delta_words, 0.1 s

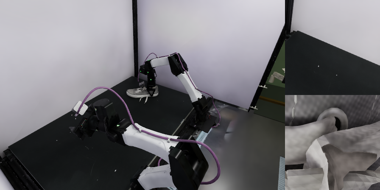R 72 714 1164, 7 100 0, 8 0 100, 87. L -272 469 542, -86 23 46, 38 -32 87, 87. Camera 740, 0 54 84, 100 1 0

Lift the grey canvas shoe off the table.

R right 1 down 1 near 1 tipaway 0 close 40 L right 0
